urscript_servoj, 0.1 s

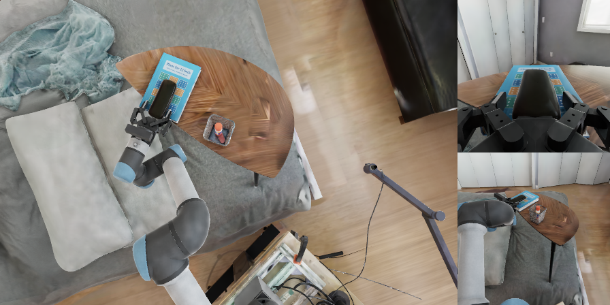R joints -195 -16 64 -206 -140 17, 814 -277 33, 38 -89 -24, -92 -39 0, 85. Camera 401 -231 1361, 8 -8 -99, -71 -70 0
servoj([-3.4082, -0.2791, 1.1123, -3.5894, -2.4362, 0.2929])
rq_move(0)

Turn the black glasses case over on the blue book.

servoj([-3.3908, -0.1169, 0.9290, -3.8794, -2.4993, 0.0574])
